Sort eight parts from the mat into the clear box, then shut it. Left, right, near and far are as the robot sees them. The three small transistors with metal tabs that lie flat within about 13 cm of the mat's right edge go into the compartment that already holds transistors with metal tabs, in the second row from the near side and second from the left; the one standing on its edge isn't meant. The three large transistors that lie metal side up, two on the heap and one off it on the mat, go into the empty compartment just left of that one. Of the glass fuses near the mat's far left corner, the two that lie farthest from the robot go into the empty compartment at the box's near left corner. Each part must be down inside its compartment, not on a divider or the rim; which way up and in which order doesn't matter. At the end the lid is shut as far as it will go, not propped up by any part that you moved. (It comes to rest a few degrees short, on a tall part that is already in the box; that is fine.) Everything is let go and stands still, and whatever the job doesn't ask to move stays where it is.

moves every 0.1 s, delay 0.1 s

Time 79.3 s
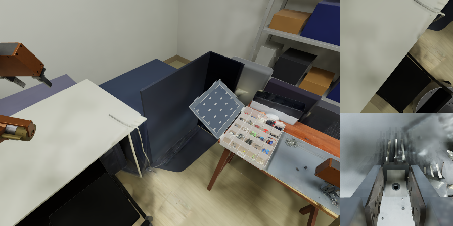C546 R668682310500600501580500439015e615649257 L389584362502594534600498497084e366596328 E500545

R500502500500500500507
R500501500500500500507
hold
hold
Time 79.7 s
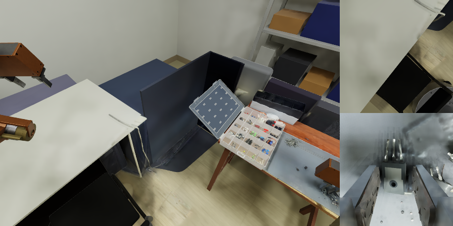C546 R668682310500600501580500439021e615649257 L389584362502594534600498497084e366596328 E500545

hold
hold
R500493500
R500485500
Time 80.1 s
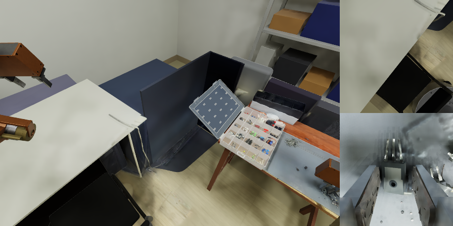C546 R667682310500600501580500439021e616648258 L389584362502594534600498497084e366596328 E500545

R501475510
R502469520
R502480515
R501494505e507499502
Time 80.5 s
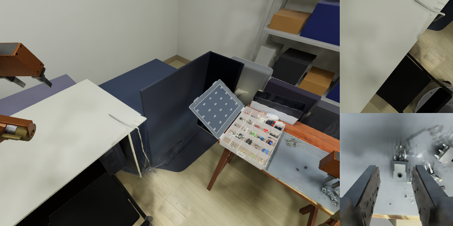C546 R668673314500600501580500439021e619647263 L389584362502594534600498497084e366596328 E500545

R500500500e504500497
R501501499
hold
hold
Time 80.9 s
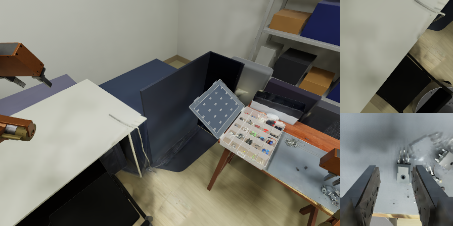C546 R668672315500600501579500439021e621646264 L389584362502594534600498497084e366596328 E500545

R500500502e501500501
R501501506500503501500e502499504
R502502513500506501500e504498508
R502503520501508500500e505496511
R502503526501510500500e506495514
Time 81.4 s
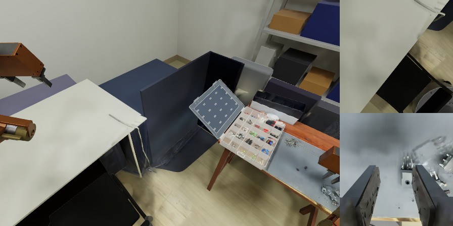C546 R669673319499600501574501433021e622645267 L389584362502594534600498497084e366596328 E500545

R503503531500513501500e509493518
R504503535500514501500e510491521
R504502537501515501500e510490522
R503502539501517500500e511489523
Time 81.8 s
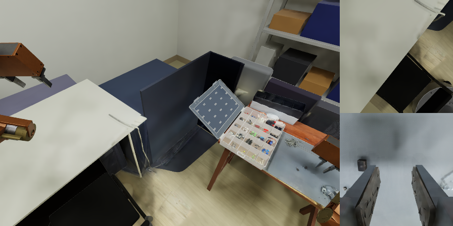C546 R670674333498600502558503419021e626642274 L389584362502594534600498497084e366596328 E500545

R503502539500519500500e512488523
R503501539500519501500e512486525
R504501539500519500500e512485525
R504501537499519500500e512485524
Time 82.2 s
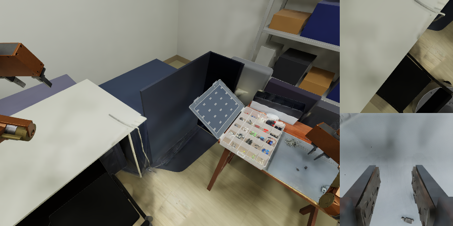C546 R672675349498600502532503405021e631637284 L389584362502594534600498497084e366596328 E500545

R504500534499519500500e512484523
R505499532499519500500e512484521
R505499528500518500500e511485519
R505499525500517499500e509486516
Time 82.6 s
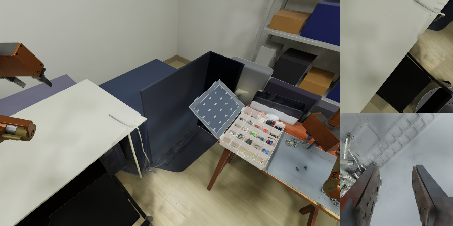C546 R674675363499600501504501400021e635630292 L389584362502594534600498497084e366596328 E500545

R505500521499516499500e509487514
R504500517499513500500e508488512
R504499513500510500500e506491510
R503499510500508499500e504493507
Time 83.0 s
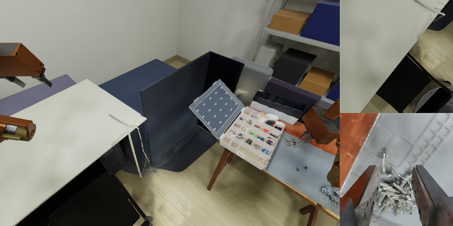C546 R675675369499600501485500401021e638626297 L389584362502594534600498497084e366596328 E500545

R501500506500505499500e503496504
R501501502e502498502
hold
hold
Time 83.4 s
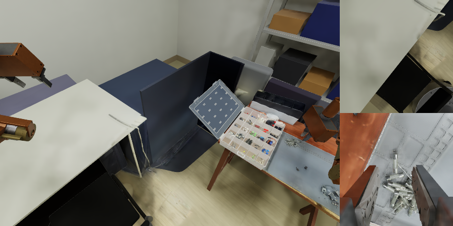C546 R676675372500600501479501402021e639625299 L389584362502594534600498497084e366596328 E500545

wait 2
R500506499
R501510499499501501500
R501510500
R501509500500502500500
R500507499
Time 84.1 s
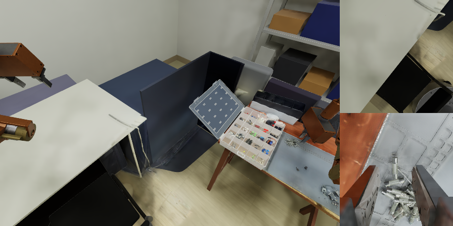C546 R676678372500600501478501403021e639625298 L389584362502594534600498497084e366596328 E500545

R500506499
R500506499
R501506500500501500500
R501506500
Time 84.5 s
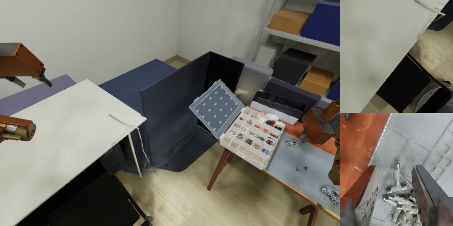C546 R676680372500600501477501403021e639625298 L389584362502594534600498497084e366596328 E500545

R500504499
R500502499
hold
hold
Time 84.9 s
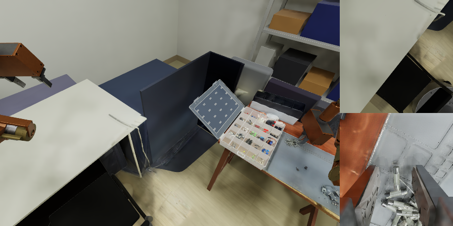C546 R677681372500600501476501403021e639625298 L389584362502594534600498497084e366596328 E500545

hold
R500503500500498501500
R499506499499496501500
R499507499
R500507500
R500505500
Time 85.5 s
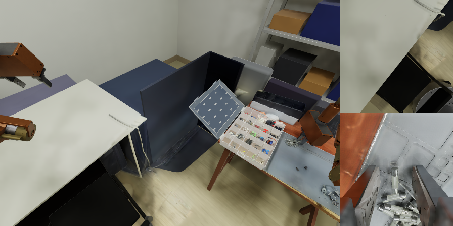C546 R676683372499600500479500402021e639625298 L389584362502594534600498497084e366596328 E500545

R500503500
R500502500500499500484
R500502499500499499484
hold
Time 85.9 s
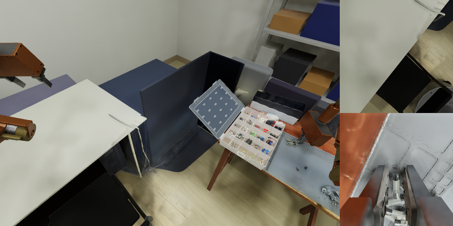C546 R676684371499600500480500402004e639625297 L389584362503594534600498497084e366596328 E500545

hold
hold
hold
R500490501
R500479501
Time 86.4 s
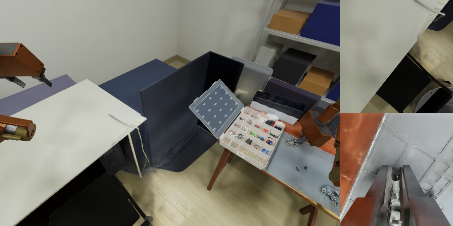C546 R676683371500600500480500402004e639625298 L389584362502594534600498497084e366596328 E500545

R496473500
R491473501
R488473501
R488473500
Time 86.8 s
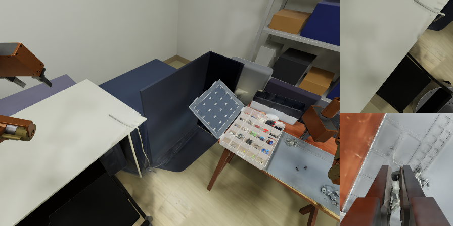C546 R673672371500600500480500402004e638624299 L389584362502594534600498497084e366596328 E500545

R493485500
R498497501
hold
hold
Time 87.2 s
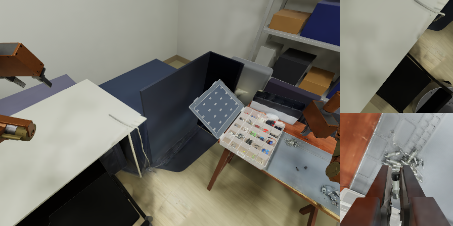C546 R671667372500600500480500402004e637624300 L389584362502594534600498497084e366596328 E500545

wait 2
R499500500500499500500e500501500
R494499503501495500500e499501500
R487498507501489500500e497501501
R479497510501484500500e495501502
R473496511501479500500e494501503
R468495513502474500500e492501503
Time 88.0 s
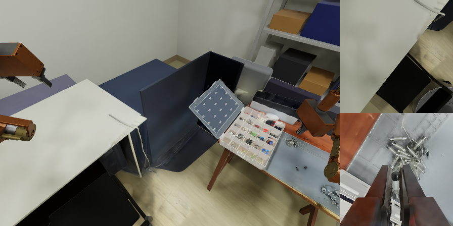C546 R664667375500600501503501400004e636624301 L389584362502594534600498497084e366596328 E500545

R462495515502471500500e491501503
R457495515502468499500e491501504
R453495513502464499500e490501504
R449495511501462499500e489501504
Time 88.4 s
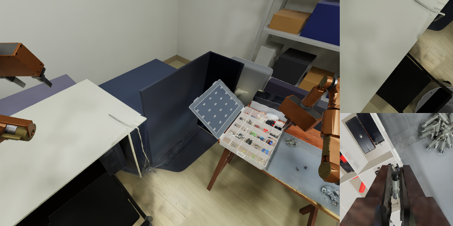C546 R649665381500600504543504410004e633625302 L389584362502594534600498497084e366596328 E500545

R446496509501461499500e489501505
R445496506501459499500e489501504
R445497502501458498500e489501503
R444498500501458498500e489501504
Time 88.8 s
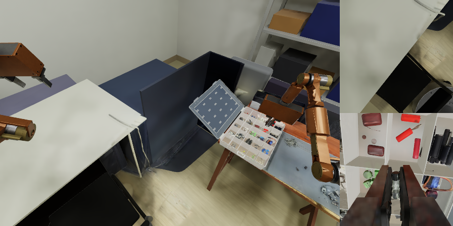C546 R624663385499600505591503458004e628625304 L389584362502594534600498497084e366596328 E500545

R445500497500459499500e490501504
R447500493500459499500e490500504
R450501491499461498500e491500504
R454502489499463498500e491500504
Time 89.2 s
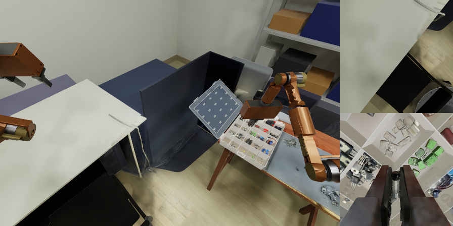C546 R604663383499600505599501510004e624625305 L389584362502594534600498497084e366596328 E500545

R459502488499465499500e492500503
R463503486499468499500e493500502
R468503487499472499500e494500502
R474503488498477499500e495500502
